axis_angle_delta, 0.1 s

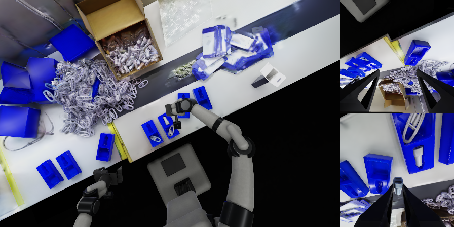R 481 -186 94, 7 -1 -100, 30 95 1, 20. L 335 254 175, 34 -16 -93, 42 91 0, 89. Camera 380 -109 1079, 10 -5 -99, -44 -90 0

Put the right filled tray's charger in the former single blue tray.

right position: -0.4 2.9 0.7; rotation: -0.13 -0.30 0.95 3.2; gripper: 1.6
left position: 0.0 0.0 0.0; rotation: 0.16 -0.82 -0.55 0.1; gripper: 9.0
